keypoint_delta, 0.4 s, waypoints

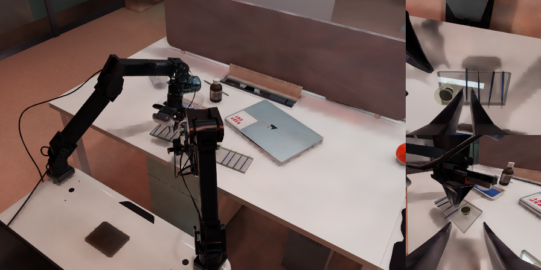R -54 892 1078, -25 28 93, 97 0 26, 58. L -112 900 1141, -11 97 -22, -89 0 45, 14. Camera 940, 0 63 78, 100 0 0

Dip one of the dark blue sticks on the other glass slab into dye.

R500500500496500499504500501 L488497473524508557532508553
